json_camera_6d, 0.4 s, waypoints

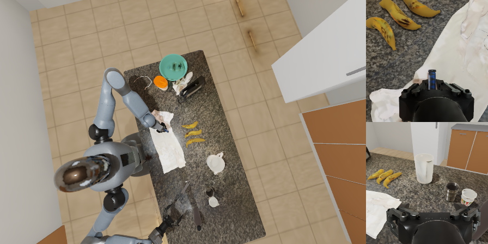R -35 613 1013, 63 -45 63, 64 76 -9, 103. L -154 76 1283, 31 29 91, -54 84 -8, 19. Camera 1329, 0 -13 -99
{"right": {"position": [-0.035, 0.613, 1.013], "rotation": [0.439, -0.467, -0.768, 0.643, 0.760, -0.095], "gripper": 0.103}, "left": {"position": [-0.154, 0.076, 1.283], "rotation": [0.785, 0.459, -0.416, -0.535, 0.841, -0.081], "gripper": 0.019}}

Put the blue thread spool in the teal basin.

{"right": {"position": [-0.035, 0.613, 1.013], "rotation": [0.439, -0.467, -0.768, 0.643, 0.760, -0.095], "gripper": 0.103}, "left": {"position": [-0.031, -0.119, 1.236], "rotation": [0.872, 0.009, -0.490, -0.005, 1.000, 0.009], "gripper": 0.000}}
